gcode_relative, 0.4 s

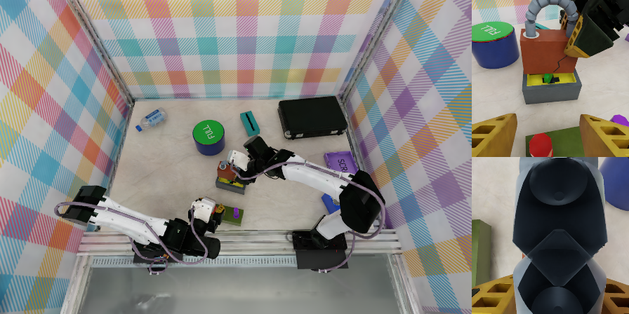R 235 -2 141, 21 57 -79, 96 -29 4, 40. L 105 91 153, 86 -38 -34, -40 -92 0, 51. Camera -172 1 967, 50 1 -87, -1 -100 -1

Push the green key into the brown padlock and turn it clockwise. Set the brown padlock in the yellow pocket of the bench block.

T1 G91 G1 X-2.1 Y-2.2 Z29.7 A-0.2 B0.1 C0.1 S0.0
T2 G91 G1 X0.0 Y0.0 Z0.0 A0.0 B0.0 C0.0 S51.6
